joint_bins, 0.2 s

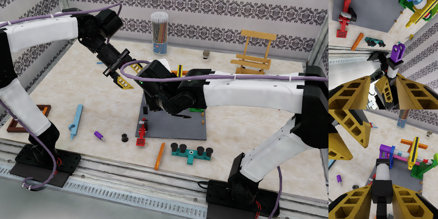R joints 79 68 53 -33 40 32, 162 -23 211, 72 38 -57, 49 -87 4, 26. L joints -26 80 69 -58 47 -72, 200 59 217, -13 -75 -65, 63 -57 53, 37. Camera -433 -181 755, 69 17 -70, 23 -97 -1

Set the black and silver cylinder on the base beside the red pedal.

128 130 127 132 125 126 0 124 129 128 130 127 126 101
